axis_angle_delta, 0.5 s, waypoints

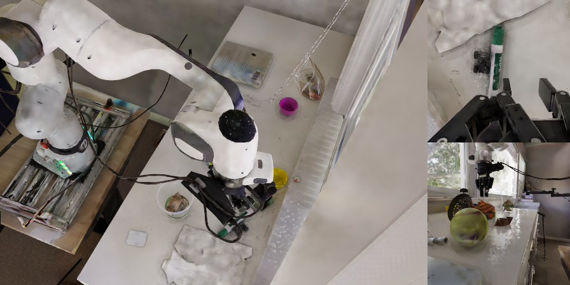R 584 -98 94, -1 -1 -100, -90 44 0, 39. Camera 679 -485 1009, -18 50 -85, 94 33 0

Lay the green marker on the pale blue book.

position: 3.4 1.1 -2.5; rotation: 0.06 -0.10 -0.99 4.0; gripper: 3.9
